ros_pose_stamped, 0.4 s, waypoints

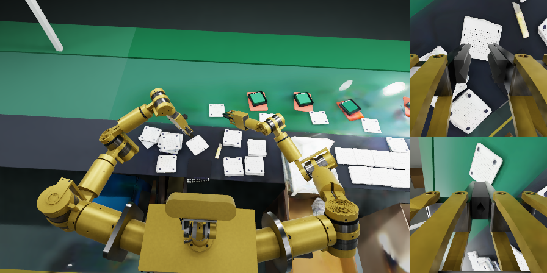R 697 -103 111, 64 43 -64, -53 -35 -77, 0. L 534 101 136, 9 -30 -95, -62 -76 18, 24. Camera -155 -5 1277, 51 1 -86, 5 -100 2
right_pose: {position: {x: 0.6965, y: -0.1027, z: 0.1114}, orientation: {x: -0.795, y: 0.431, z: -0.201, w: 0.376}}
right_gripper: {position: 0.0000}
left_pose: {position: {x: 0.5342, y: 0.1007, z: 0.1361}, orientation: {x: 0.934, y: -0.319, z: 0.092, w: 0.129}}
left_gripper: {position: 0.0236}

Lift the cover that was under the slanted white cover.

right_pose: {position: {x: 0.6966, y: -0.1027, z: 0.1115}, orientation: {x: -0.795, y: 0.431, z: -0.202, w: 0.377}}
left_pose: {position: {x: 0.5634, y: 0.0849, z: 0.0778}, orientation: {x: 0.917, y: -0.345, z: 0.101, w: 0.173}}
left_gripper: {position: 0.0240}
